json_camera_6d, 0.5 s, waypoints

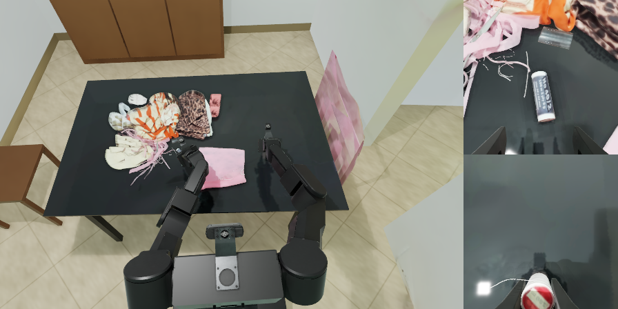R 177 -48 1414, -3 -3 100, 100 -5 3, 19. L -238 -6 1362, -45 -16 88, 80 -50 32, 48. Camera 1211, 0 -55 -84
{"right": {"position": [0.177, -0.048, 1.414], "rotation": [-0.050, -0.998, -0.034, 0.998, -0.051, 0.028], "gripper": 0.019}, "left": {"position": [-0.238, -0.006, 1.362], "rotation": [-0.389, -0.850, -0.354, 0.805, -0.501, 0.319], "gripper": 0.048}}

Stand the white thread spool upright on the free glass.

{"right": {"position": [0.176, -0.043, 1.420], "rotation": [-0.045, -0.999, -0.020, 0.999, -0.045, 0.030], "gripper": 0.012}, "left": {"position": [-0.232, -0.008, 1.362], "rotation": [-0.385, -0.853, -0.352, 0.807, -0.496, 0.319], "gripper": 0.049}}
